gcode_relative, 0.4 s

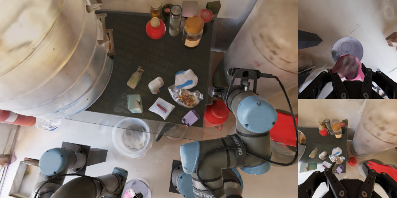R 377 -376 930, 47 -2 -88, 0 -100 3, 88. L -187 -34 375, -1 10 -99, -76 64 8, 71. Camera 139 -179 1681, 21 11 -97, 15 -99 -8

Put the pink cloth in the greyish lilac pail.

T2 G91 G1 X0.5 Y-1.6 Z0.9 A0.0 B0.0 C0.0 S31.0
